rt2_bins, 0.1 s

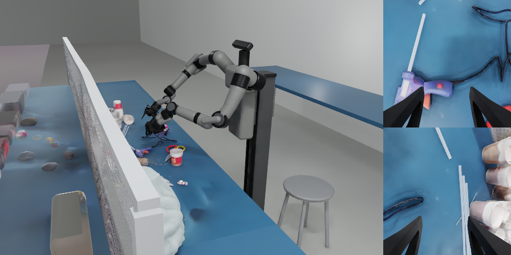R 471 -375 131, 66 5 -75, 72 -33 61, 50. L 492 -170 116, 24 -61 -75, -95 -31 -5, 51. Camera 938 1687 843, -33 -88 -34, -93 36 0

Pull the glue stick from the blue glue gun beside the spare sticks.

0 131 134 127 121 129 136 131 131 133 127 130 129 127 108
